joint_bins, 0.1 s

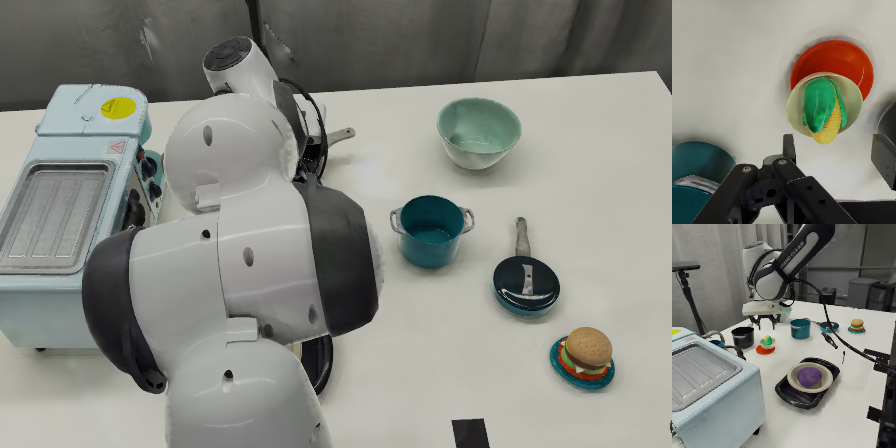R joints 11 33 -11 -95 -13 137 70, 722 -22 128, 17 -26 -95, 84 54 0, 58. Camera -26 -22 938, 63 -5 -77, -8 -100 -1

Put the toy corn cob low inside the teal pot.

127 130 128 131 129 127 127 168
